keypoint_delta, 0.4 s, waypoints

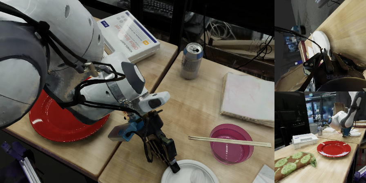R 98 699 294, 50 57 -66, -34 82 45, 16. Camera 719, 0 78 62, 100 0 0

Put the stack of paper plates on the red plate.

R498437500495515508506488493
